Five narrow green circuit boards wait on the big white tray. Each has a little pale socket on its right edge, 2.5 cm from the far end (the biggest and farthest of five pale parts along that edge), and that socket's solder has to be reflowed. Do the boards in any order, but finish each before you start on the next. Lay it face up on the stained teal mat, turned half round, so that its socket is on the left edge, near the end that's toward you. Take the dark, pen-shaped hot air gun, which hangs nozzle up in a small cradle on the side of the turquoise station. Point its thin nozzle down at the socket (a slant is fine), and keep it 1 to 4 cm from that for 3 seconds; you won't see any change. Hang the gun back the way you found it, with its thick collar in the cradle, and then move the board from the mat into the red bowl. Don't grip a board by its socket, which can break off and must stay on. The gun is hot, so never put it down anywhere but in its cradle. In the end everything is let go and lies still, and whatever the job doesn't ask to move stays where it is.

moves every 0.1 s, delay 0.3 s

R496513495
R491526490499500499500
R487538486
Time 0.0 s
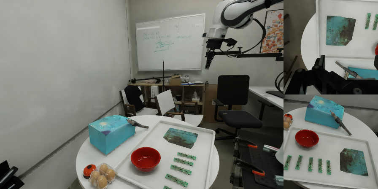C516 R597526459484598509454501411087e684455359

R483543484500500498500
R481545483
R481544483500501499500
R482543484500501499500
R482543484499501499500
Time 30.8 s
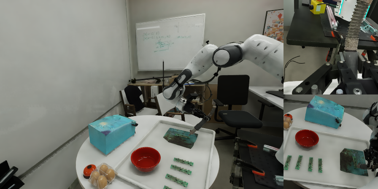C516 R604604450565532431435476428024e610504427

R493496500
R494497502
R495498502
R497500502
R498502501
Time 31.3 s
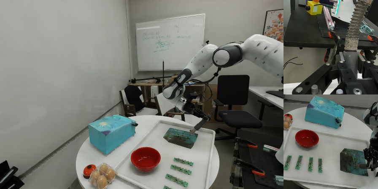C516 R603603449563531429433477430024e610504427

R500502500
R501502500
hold
hold
hold
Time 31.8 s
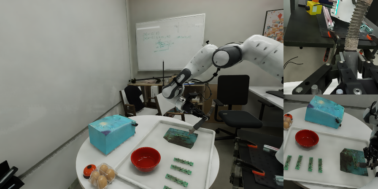C516 R602603449564531429433477430024e610505427

hold
hold
hold
hold
hold
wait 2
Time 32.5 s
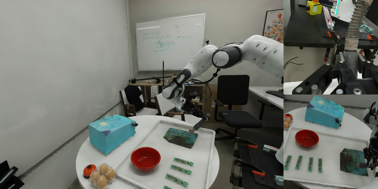C516 R602603449564531429433478430024e609505427

hold
hold
hold
hold
hold
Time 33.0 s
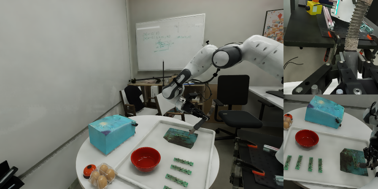C516 R602603449564531429433478430024e609505427

hold
hold
hold
hold
hold
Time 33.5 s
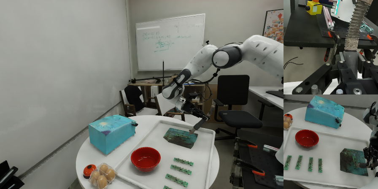C516 R602603449564531429433477430024e609505427

hold
hold
hold
hold
hold
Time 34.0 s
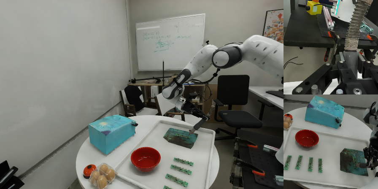C516 R602603449564531429433477430024e609505427

hold
hold
hold
hold
hold
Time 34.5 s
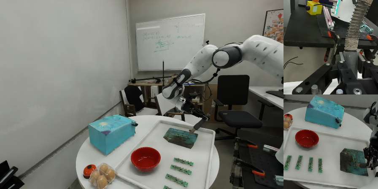C516 R602603449564531429433477430024e610505427

hold
hold
hold
hold
hold
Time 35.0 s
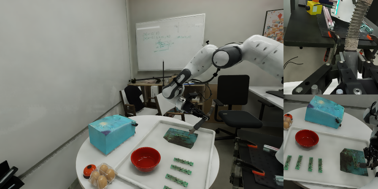C516 R602603449564531429433477430024e610505427

R487500504502497506490
R474500509503493512490
R462501514505490518490
R455501519507488521490
R452501522508487522490
R452502523508486522490
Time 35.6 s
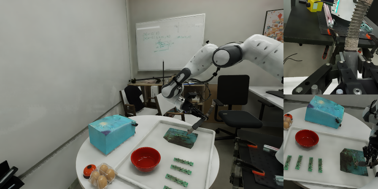C516 R599602449563535431436473428024e609504426

R453503523508486522490
R453504524507485522490
R453505524507485522490
R453506524507486522490
R452506524508486522490
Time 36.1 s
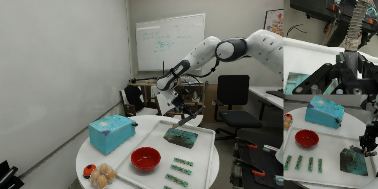C516 R581602455559557443456463418024e609498423

R452506524508486522490
R452506523508486523490
R452507522507486522490
R453507521507486522490
R454508520507486522490
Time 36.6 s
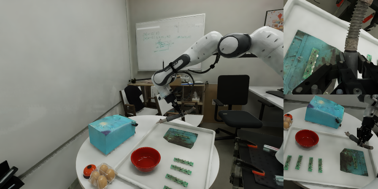C516 R561602462545579458484461409024e609494420

R454509520507486523490
R454509519506487523490
R455510518506487523490
R454510517506487523490
R453510516505488523490
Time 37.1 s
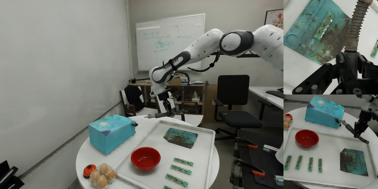C516 R545604469528591471507467406024e610492419

R452510515505488523490
R451512516505488524490
R451514517505488524490
R450517517504488524490
R449519518504488524490
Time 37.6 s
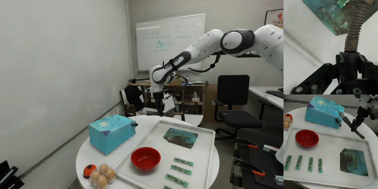C516 R528605475506598481530480407024e611492420

R448521519504488524490
R447521521505488524490
R445521522505488524490
R443521523505488524490
R442521524504489525490
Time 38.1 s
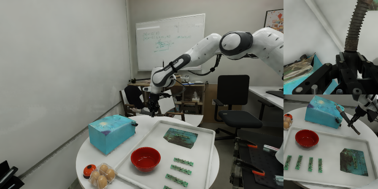C516 R512608479480597486548497412024e612496424

R442521525504489525490
R453526523504492522490
R463532519503494518490
R477535514502497512490
R485536510502499508490
